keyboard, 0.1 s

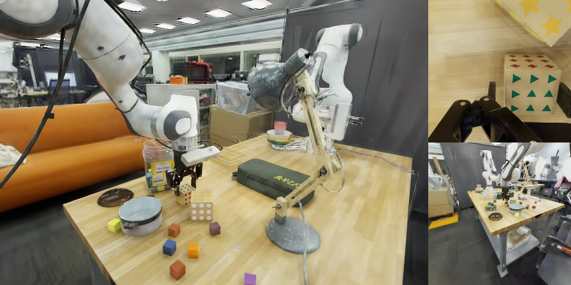R -100 397 688, 0 100 2, -75 1 -67, 69. Camera 440, 0 29 96, 100 -1 0

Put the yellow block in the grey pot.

> x1
